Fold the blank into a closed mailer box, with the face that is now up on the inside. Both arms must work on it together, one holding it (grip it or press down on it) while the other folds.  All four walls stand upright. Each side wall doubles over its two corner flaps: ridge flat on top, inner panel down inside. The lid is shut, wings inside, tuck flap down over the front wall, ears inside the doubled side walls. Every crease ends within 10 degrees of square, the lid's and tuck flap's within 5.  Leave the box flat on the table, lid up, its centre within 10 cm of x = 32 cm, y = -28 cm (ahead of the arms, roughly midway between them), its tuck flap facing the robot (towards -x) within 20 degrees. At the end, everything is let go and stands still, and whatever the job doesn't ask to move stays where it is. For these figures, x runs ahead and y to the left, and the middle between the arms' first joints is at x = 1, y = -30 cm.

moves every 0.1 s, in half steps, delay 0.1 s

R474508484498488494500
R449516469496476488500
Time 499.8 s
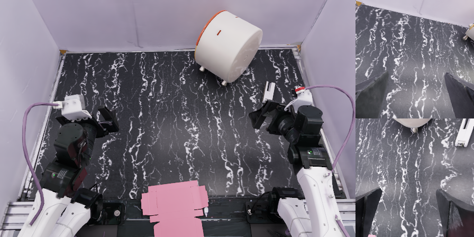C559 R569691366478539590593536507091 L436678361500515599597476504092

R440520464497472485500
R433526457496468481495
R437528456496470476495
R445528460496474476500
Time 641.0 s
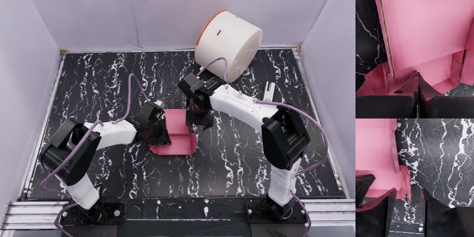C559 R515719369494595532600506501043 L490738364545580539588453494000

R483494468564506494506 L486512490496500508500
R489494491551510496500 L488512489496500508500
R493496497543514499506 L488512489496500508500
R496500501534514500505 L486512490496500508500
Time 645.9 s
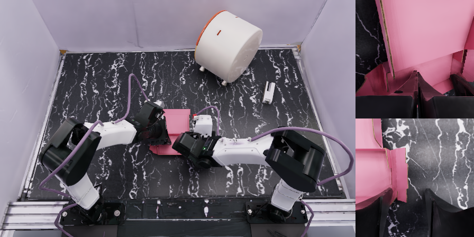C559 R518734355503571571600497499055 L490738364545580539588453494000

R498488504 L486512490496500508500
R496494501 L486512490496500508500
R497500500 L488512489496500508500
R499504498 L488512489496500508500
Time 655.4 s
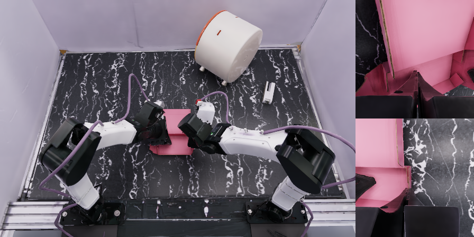C559 R513727362488575565599516500001 L490738364546580539588453494000

R497500502502500489500 L486512490496500508500
R498500504503502491500 L486512490496500508500
R501502502504502492500 L486512490496500508500
R502502503504502492500 L488512489496500508500
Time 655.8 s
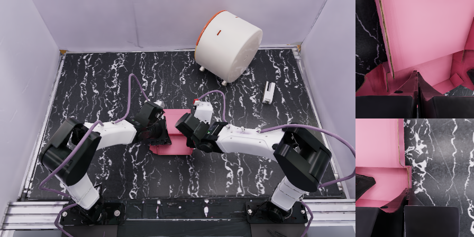C559 R512727362490576565599513500001 L490738364546580539588453494000

R502502503504502492500 L488512489496500508500
R502502503503502493500 L486512490496500508500
R502502503504502495500 L486512490496500508500
R502502503504502495500 L486512490496500508500
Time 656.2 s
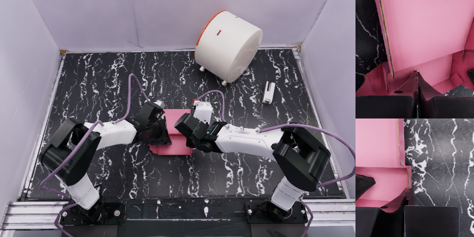C559 R512727362491576565599512500001 L490738364546580539588453494000

R504502502 L486512490496500508500
R504500502 L486512490496500508500
R502500503 L486512490496500508500
R502500503 L488512489496500508500
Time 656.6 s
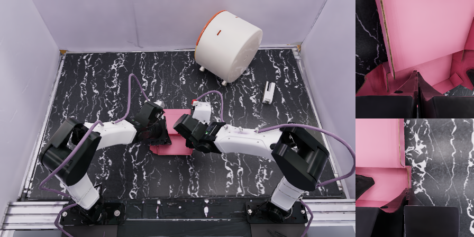C559 R512727362492575566600510501001 L490738364546580539588453494000

L488512489496500508500
R502500503 L486512490496500508500
L486512490496500508500
L486512490496500508500
L486512490496500508500
L486512490496500508500
L486512490496500508500
R501500502500500500514 L488512489496500508500
R501500502500500500514 L488512489496500508500
R501500502500500500512 L486512490496500508500
R499504498 L486512490496500508500
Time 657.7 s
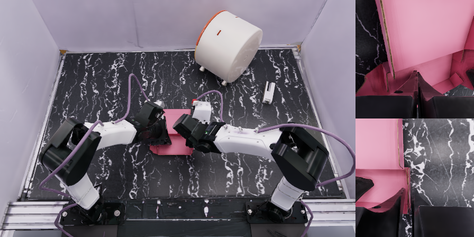C559 R512727363494574567600509500013 L490738364546580539588453494000

R497504495 L486512490496500508500
R497504495 L488512489496500508500
R495504493 L486512490496500508500
R498502494497498502510 L486512490496500508500
R497500492497498502510 L486512490496500508500
R502494464504498502508 L488512489496500508500
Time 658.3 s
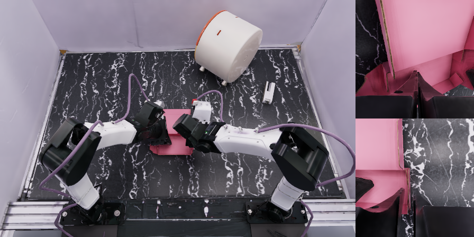C559 R512727363494574567600509500019 L490738364546580539588453494000

R507488437510500500500 L488512489496500508500
R510488442510500500500 L486512490496500508500
R518494441510504500500 L486512490496500508500
R524504454509508499500 L486512490496500508500
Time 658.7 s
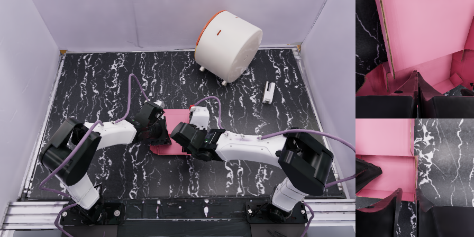C559 R509724356488572569599513504023 L490738364546580539588453494000

R531514447510510498500 L486512490496500508500
R527516437510508498500 L486512490496500508500
R519522447509508496488 L486512490496500508500
R514530464507510495488 L488512489496500508500
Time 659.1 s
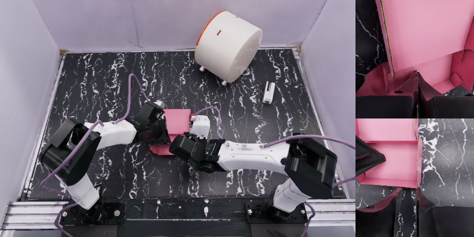C559 R508724348487569571599515504022 L490738364546580539588453494000

R513542474505510494486 L488512489496500508500
R517550479503510491494 L488512489496500508500
R517548483503508491500 L486512490496500508500
R516540491504506492496 L486512490496500508500
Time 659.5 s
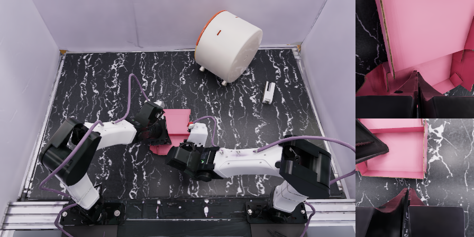C559 R505728344487568572599516502004 L490738364546580539588453494000

R516534499504506492500 L486512490496500508500
R517534503504504492500 L486512490496500508500
R517534503504504492500 L486512490496500508500
R517528503504504492500 L486512490496500508500
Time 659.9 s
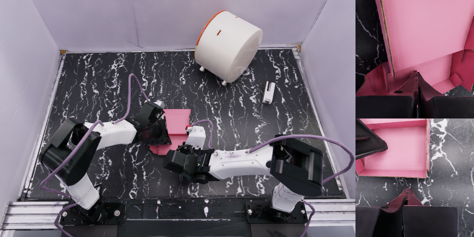C559 R504731344488568573599516501000 L490738364546580539588453494000

R526524499504504492500 L488512489496500508500
R534522496503504491500 L488512489496500508500
R534518496504502492500 L486512490496500508500
R535518495503502491500 L486512490496500508500
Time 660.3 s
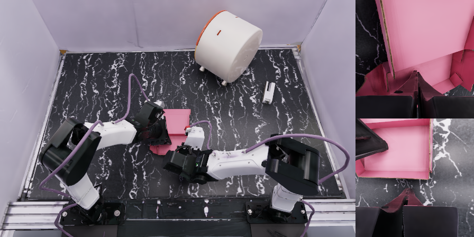C559 R503732344488567573599517501000 L490738364546580539588453494000

R532516497503502491500 L486512490496500508500
R528512498504502492500 L488512489496500508500
R528510498504502492500 L486512490496500508500
R529510497503502491500 L486512490496500508500
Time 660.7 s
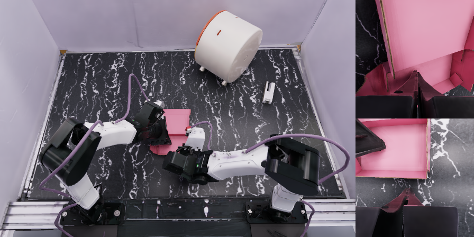C559 R504733344488567573599516501000 L490738364546580539588453494000

R527510496503502491500 L486512490496500508500
R518502497503502493500 L488512489496500508500
R512500499 L488512489496500508500
R509500499 L486512490496500508500
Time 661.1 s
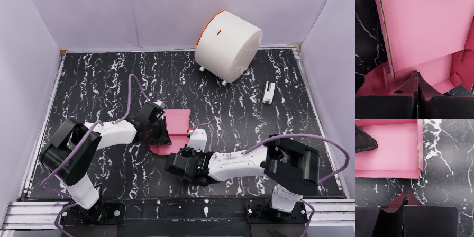C559 R506734344491567574599513501000 L490738364546580539588453494000

R506500498 L486512490496500508500
R503500498 L486512490496500508500
L486512490496500508500
L486512490496500508500
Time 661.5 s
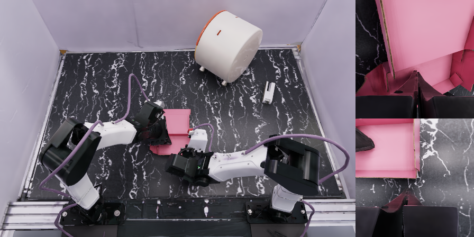C559 R507735344492567574599512500000 L490738364546580539588453494000

L486512490496500508500
L488512489496500508500
R498496511 L488512489496500508500
R498492521 L488512489496500508500
R499492527 L486512490496500508500
R496490529 L486512490496500508500
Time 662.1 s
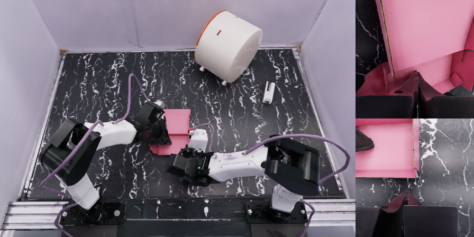C559 R508734344493567574599511500000 L490738364546580539588453494000

R492492530 L486512490496500508500
R488492528498496504500 L486512490496500508500
R483492524499494506500 L486512490496500508500
R482492523497494507500 L486512490496500508500
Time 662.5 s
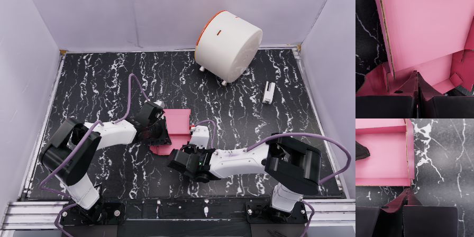C559 R510734347495566575599510498000 L490738364546580539588453494000

R480492524497494507500 L488512489496500508500
R481492518497494507500 L488512489496500508500
R481492515497494507500 L488512489496500508500
R478492510497494507500 L486512490496500508500
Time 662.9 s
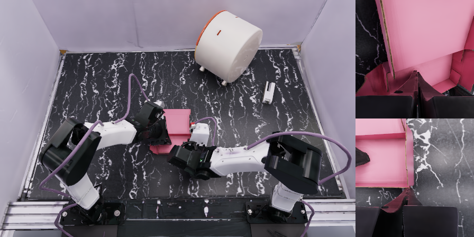C559 R510734349494566575599510499000 L490738364546580539588453494000

R480494509497494507500 L486512490496500508500
R480494509497496507500 L486512490496500508500
R480494509497496507500 L486512490496500508500
R483494507499496506500 L486512490496500508500
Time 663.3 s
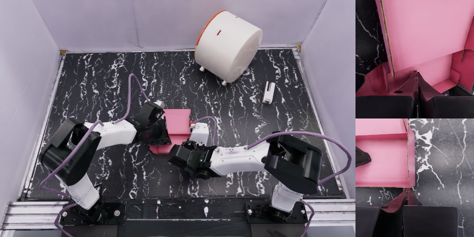C559 R509734349493567574599510500000 L490738364546580539588453494000

R485492506 L486512490496500508500
R486492505 L488512489496500508500
R489494505 L488512489496500508500
R492494503 L486512490496500508500
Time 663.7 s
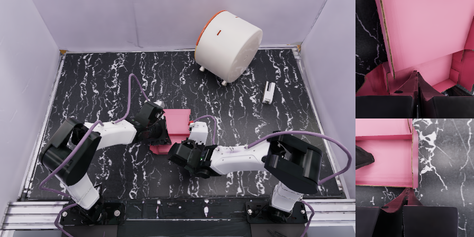C559 R508734350491567574599512501000 L490738364546580539588453494000

R497496502 L486512490496500508500
L486512490496500508500
L488512489496500508500
L486512490496500508500
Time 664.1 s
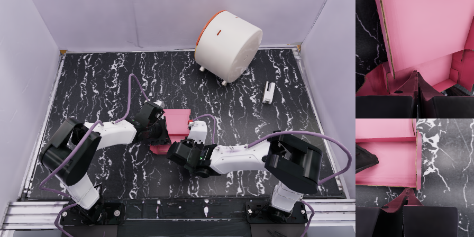C559 R507733350490567574599513502000 L490738364546580539588453494000

R514498485496500498514 L486512490496500508500
R525496473492500496509 L486512490496500508500
R546488475488500494516 L488512489496500508500
R564484480486500490506 L488512489496500508500
R581486487485500489515 L486512490496500508500
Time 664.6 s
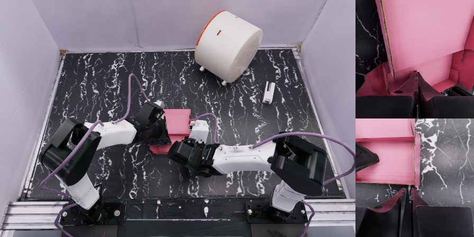C559 R508730350489567573599514502013 L490738364546580539588453494000

R595496490483500483510 L486512490496500508500
R579508505481498479507 L486512490496500508500
R553516519481494479500 L486512490496500508500
R531520534480494482500 L486512490496500508500
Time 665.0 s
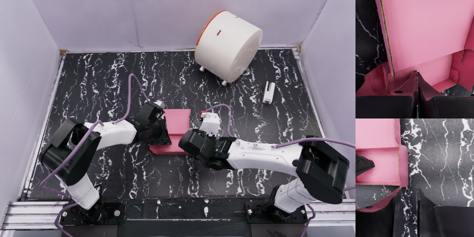C559 R516724352490570571599515499025 L490738364546580539588453494000

R511512544481492487500 L486512490496500508500
R494506541484492491500 L488512489496500508500
R487510534487492492500 L488512489496500508500
R483516514490492492500 L488512489496500508500
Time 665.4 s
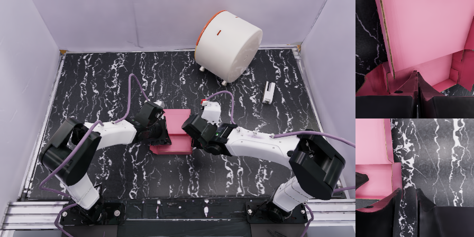C559 R518723361493574567599512498025 L490738364546580539588453494000

R481520501491492491500 L486512490496500508500
R481520494493494493500 L486512490496500508500
R479520490493496493500 L486512490496500508500
R479524490494498495500 L486512490496500508500
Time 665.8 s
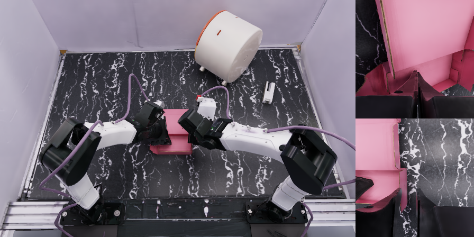C559 R515723364492575566599511499025 L490738364546580539588453494000

R479528488494498495500 L486512490496500508500
R485528486494498495500 L486512490496500508500
R488528489495500496500 L486512490496500508500
R487526492 L488512489496500508500
